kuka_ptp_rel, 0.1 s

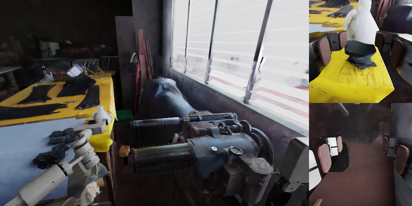R joints 3 34 27 -102 99 119 49, 363 -446 77, 0 0 -100, -5 -100 0, 101. L joints -127 -86 129 -70 35 52 -68, 981 411 68, 93 20 -31, 21 -98 1, 66. Torso joints 178. Base. Head 0 23. Camera 49 0 599, 92 0 -38, 0 -100 -1

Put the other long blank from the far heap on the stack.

L: PTP_REL {A1 -0.10, A2 0.00, A3 0.00, A4 0.03, A5 -0.19, A6 -0.11, A7 0.08}
L: GRIP(65.5)
